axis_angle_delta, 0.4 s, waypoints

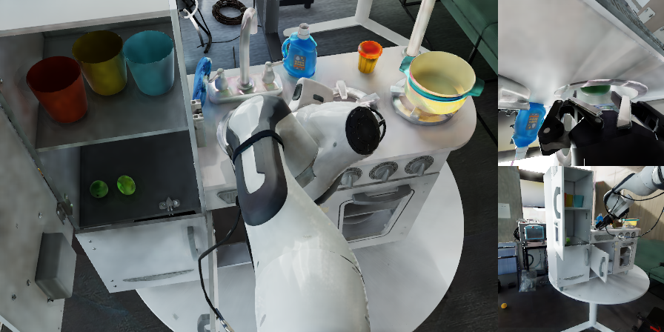R 725 -289 439, 71 14 -69, -18 98 0, 81. Camera 151 -1 1200, 54 -25 -81, -44 -90 -1

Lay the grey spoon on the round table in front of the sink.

position: -4.2 1.1 5.7; rotation: -0.02 -1.00 0.01 1.6; gripper: 8.0
